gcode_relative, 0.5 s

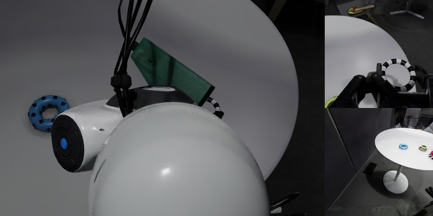R 461 -252 251, 37 -72 -58, -89 -45 -1, 59. Camera 11 -14 950, 55 -19 -81, -33 -94 0

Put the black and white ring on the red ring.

G91 G1 X9.9 Y58.5 Z-4.1 A0.0 B0.2 C-6.6 S19.4
